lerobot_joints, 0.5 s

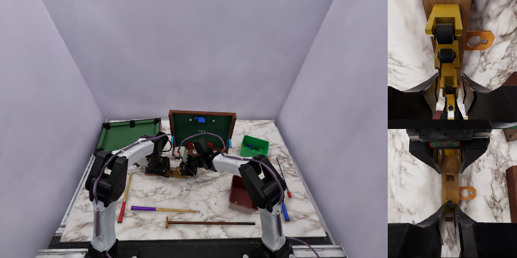R joints 33 118 75 -5 -38 -35, 359 40 39, 9 81 -58, 99 -12 0, 15. L joints -21 121 89 -57 2 -105, 369 121 18, 1 -3 -100, 99 -12 1, 32. Camera -96 -5 840, 68 -2 -73, -2 -100 1
{"right_j1.pos": 33.2, "right_j2.pos": 118.0, "right_j3.pos": 74.9, "right_j4.pos": -5.1, "right_j5.pos": -38.3, "right_j6.pos": -35.2, "right_grip.pos": 17, "left_j1.pos": -21.1, "left_j2.pos": 120.7, "left_j3.pos": 88.9, "left_j4.pos": -56.6, "left_j5.pos": 2.2, "left_j6.pos": -104.6, "left_grip.pos": 36}

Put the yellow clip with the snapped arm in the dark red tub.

{"right_j1.pos": 33.2, "right_j2.pos": 115.4, "right_j3.pos": 77.2, "right_j4.pos": -10.1, "right_j5.pos": -38.3, "right_j6.pos": -35.2, "right_grip.pos": 0, "left_j1.pos": -21.0, "left_j2.pos": 121.9, "left_j3.pos": 88.0, "left_j4.pos": -56.5, "left_j5.pos": 1.7, "left_j6.pos": -104.5, "left_grip.pos": 0}
